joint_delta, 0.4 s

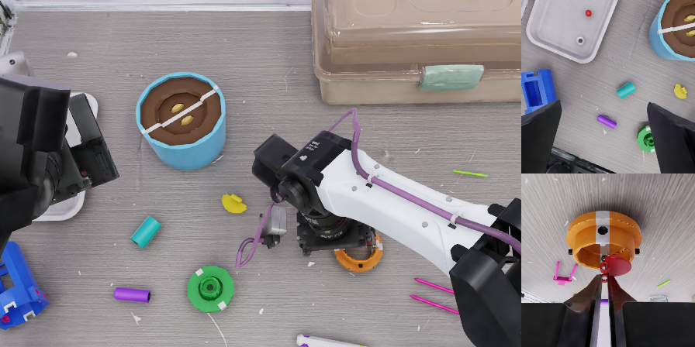R joints 46 118 90 -72 11 -44, 266 -112 60, 2 -25 -97, 100 2 1, 8. L joints -17 70 79 -64 -27 -32, 281 284 257, 63 28 -73, 40 -92 -1, 90. Camera 0 8 856, 42 4 -90, 2 -100 -4

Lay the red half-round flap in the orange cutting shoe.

R500502484514505490492
